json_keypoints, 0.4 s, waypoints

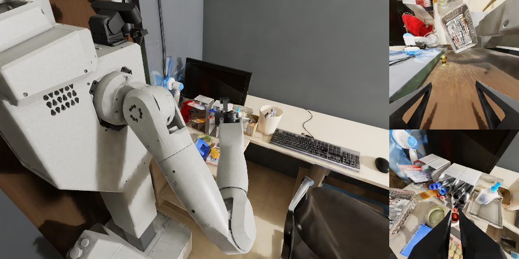R 483 -248 191, 71 46 -53, 56 -83 2, 15. L 393 213 489, -1 -3 -100, -100 1 1, 89. Camera -375 -568 832, 68 38 -62, 49 -87 0
{"right": {"points": [398.0, -303.3, 254.3, 473.5, -233.3, 190.3, 492.9, -262.3, 190.9]}, "left": {"points": [393.7, 216.2, 608.5, 337.9, 213.4, 489.1, 447.3, 212.8, 488.0]}}

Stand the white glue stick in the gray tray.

{"right": {"points": [395.8, -311.0, 280.2, 482.2, -254.8, 217.8, 491.4, -272.5, 217.9]}}
